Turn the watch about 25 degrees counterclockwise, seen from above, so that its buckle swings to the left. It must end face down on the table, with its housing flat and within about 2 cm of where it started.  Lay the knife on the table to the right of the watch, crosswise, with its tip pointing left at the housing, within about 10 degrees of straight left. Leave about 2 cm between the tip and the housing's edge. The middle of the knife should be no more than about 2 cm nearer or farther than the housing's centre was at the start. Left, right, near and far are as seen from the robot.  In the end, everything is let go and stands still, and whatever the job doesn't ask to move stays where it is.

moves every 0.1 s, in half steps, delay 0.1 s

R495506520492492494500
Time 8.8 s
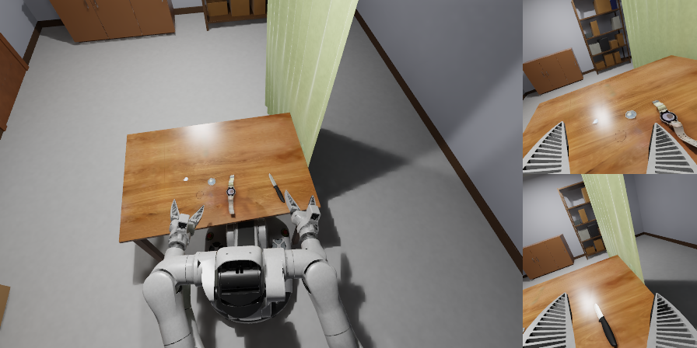C558 R543788401493532594596529497119e560756237 L417793390497538592596528492119e441755228

R492512538483482487500
R477508549481478485500
R469506550483476483500
R465508552483476483494e599572674
R463510552483478481494e603540685
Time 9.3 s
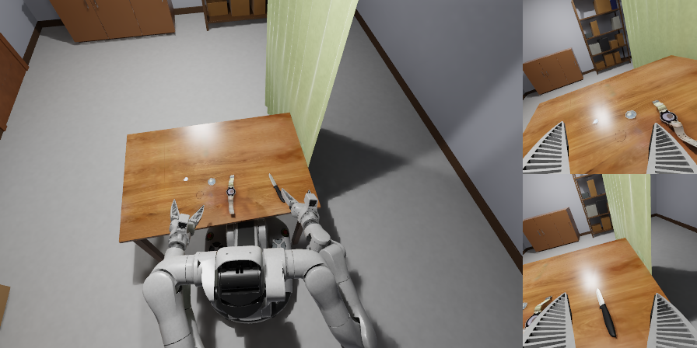C558 R539793408483549586597521507118e574773261 L417793390497538592596528492119e441755228

R457510549483478479495
R447512545483478481500
R441514544483480481495
R433516544483480481500e595394684
R429510548485484481495e594342690
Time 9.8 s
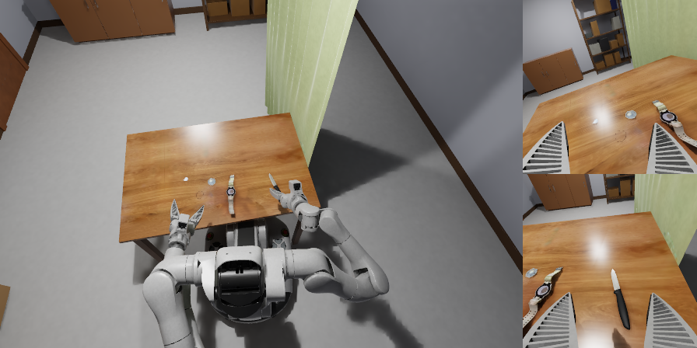C558 R522801415475567570596512523108e594773302 L417793390497538592596528492119e441755228

R433514546485488479500e560332692
R435508550489488483495e521354686
R463494554493498484500e513356653
R451500553489500481500e489332678
R433508554487500479500e450276721
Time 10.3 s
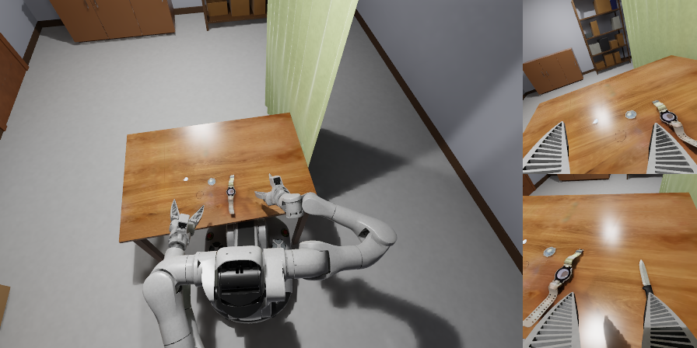C558 R502809416470577557593510536100e602752336 L417793390497538592596528492119e441755228

R417516553484500475500e411258745
R411528551484502469494e376256753
R417540553485502459494e342260747
R428550560489504453494e316268729
R440552570495508450500e296294696
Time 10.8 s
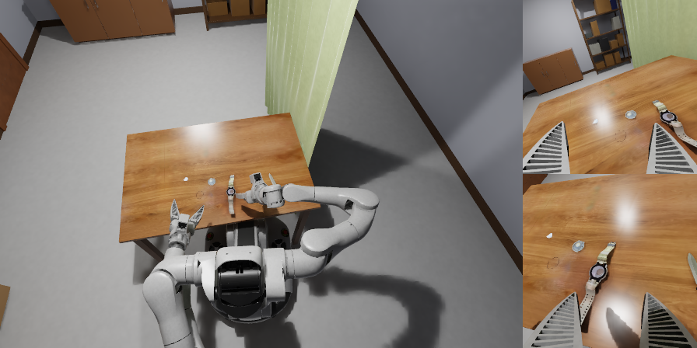C558 R475815412466585540591519537093e586738362 L417793390497538592596528492119e441755228

R445542581503514456494e290334647
R429526572506516468495e302392596
R423516543505520486493e345446550
R437520514502522496495
R470514504500514498500
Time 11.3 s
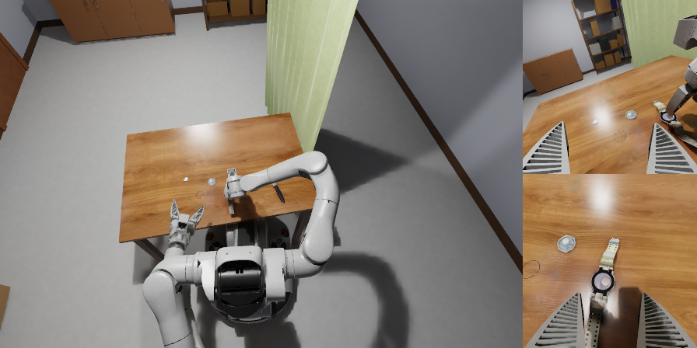C558 R462825422491591542598500522081e553717385 L417793390497538592596528492119e441755228

R488506499e478494503
hold
hold
hold
hold
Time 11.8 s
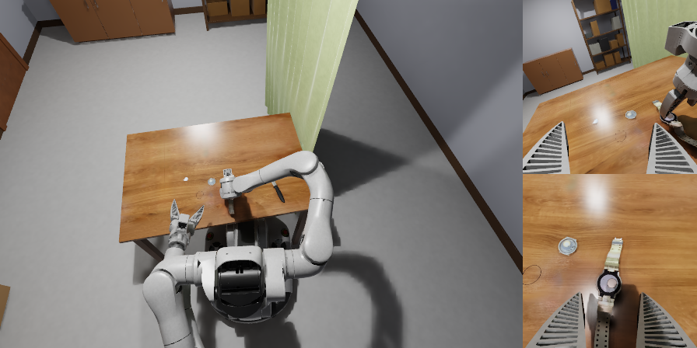C558 R461826422492591541598499520081e547718386 L417793390497538592596528492119e441755228

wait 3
R498514508
R493530516
R491542517
R491544513e474494500
R493538510e472484502
R491510511
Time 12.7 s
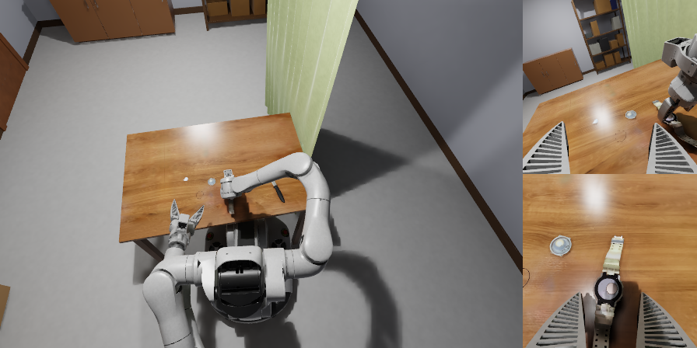C558 R459835426493591541598499519081e543719386 L417793390497538592596528492119e441755228

R493510510
R498516508
R498520506e488496499
R496518502e486492499
R494508504
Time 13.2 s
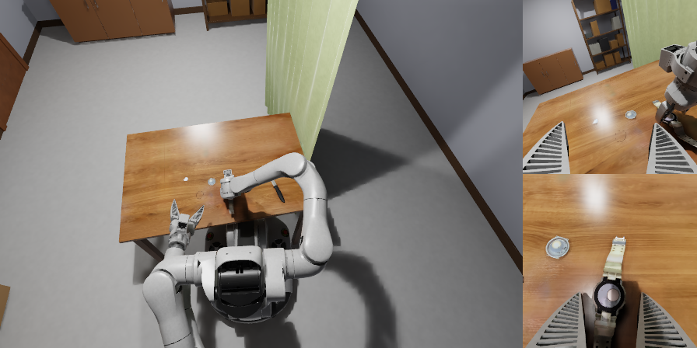C558 R459838428492591541598499520081e540718386 L417793390497538592596528492119e441755228

R496504504
R500508502
R500512502
R500514500
R498512498
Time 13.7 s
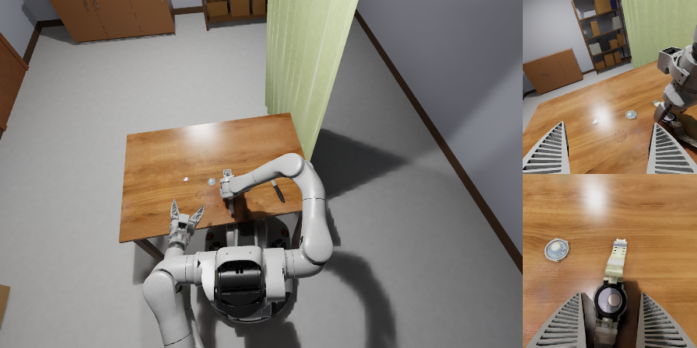C558 R458839429492591542598500519081e539718386 L417793390497538592596528492119e441755228

R498508496500498500495
R498506496500498500495
R500504496500498500493
R500502496500498500493
R500502496500498500493
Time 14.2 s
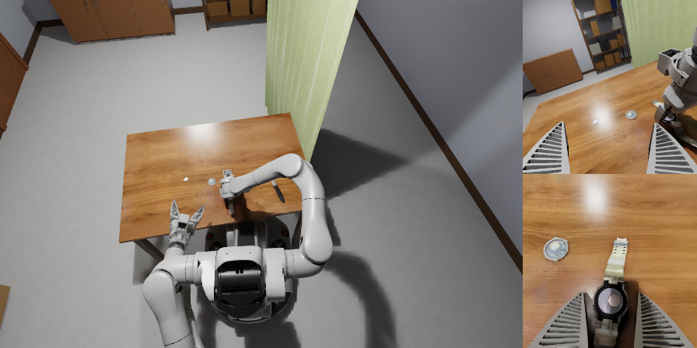C558 R458840429492591542598500520069e539719386 L417793390497538592596528492119e441755228

R500502498500500500493
R500502500500500500493
R500502498500500500493
R500500500500500500493
R500500500500500500493
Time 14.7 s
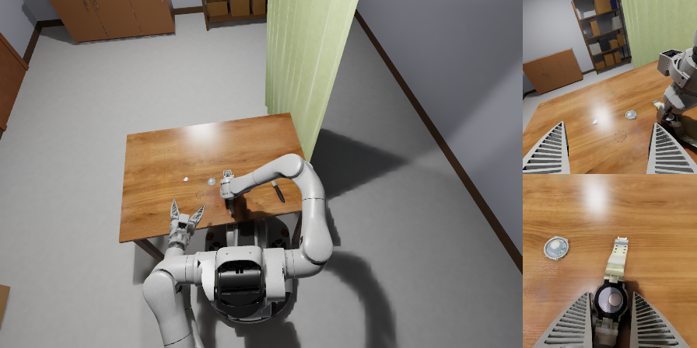C558 R458840429492590542598500520055e539719386 L417793390497538592596528492119e441755228

R500500500500500500493
R500500498500500500493
R500500498500500500493
R500500500500500500495
R500500500500500500507
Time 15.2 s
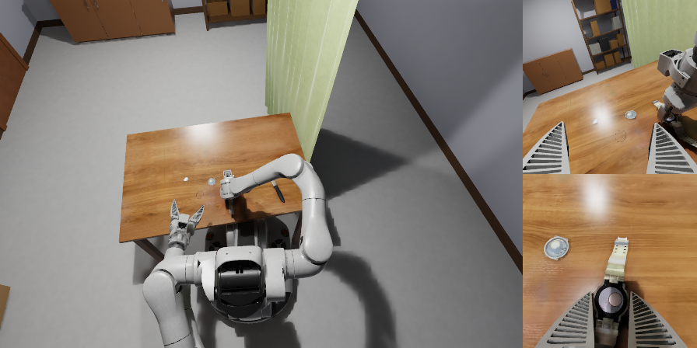C558 R458840429492590542598500520051e539719386 L417793390497538592596528492119e441755228

hold
hold
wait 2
R500494500500492500500
R500488500500486500500
R500488500500476500500
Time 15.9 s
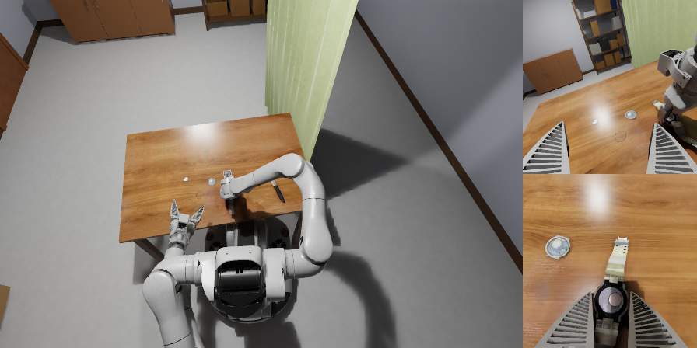C558 R458839429490591541597500524051e540718386 L417793390497538592596528492119e441755228

R500492502500468500500
R502496502500466500500
R502496502500468498500
R502496500500468498500
R502496502500468500500
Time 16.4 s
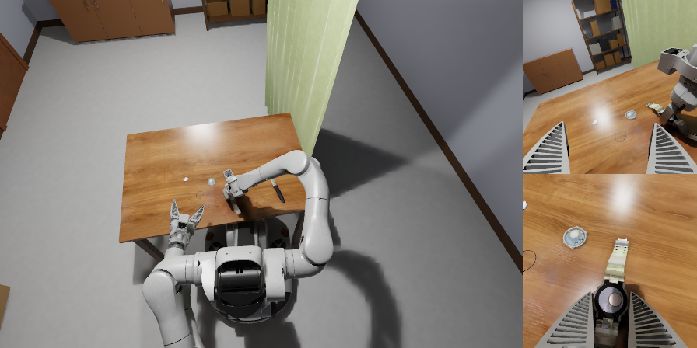C558 R457839428479591537586500550051e545713386 L417793390497538592596528492119e441755228

R504500504500478500500
R504504504500488500500
R502504504
hold
hold
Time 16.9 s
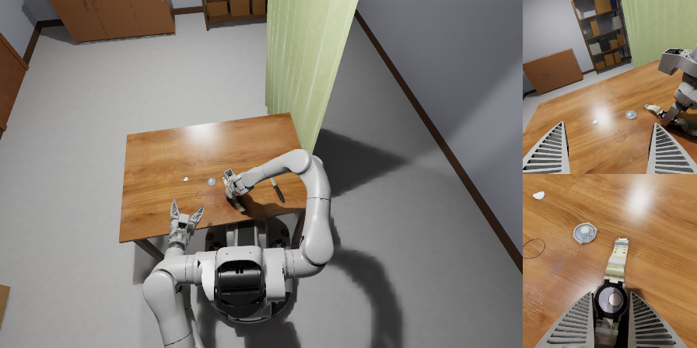C558 R457840429475590534581500559051e546711386 L417793390497538592596528492119e441755228

hold
hold
hold
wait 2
R500498500500500500518
R500498500500500500518
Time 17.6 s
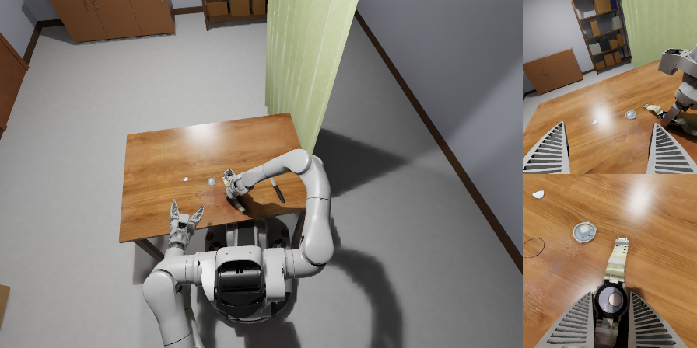C558 R458840429475591534580500560054e547711386 L417793390497538592596528492119e441755228

R500496498500500500513
R502496498
R504480494
R508466493
R523448491
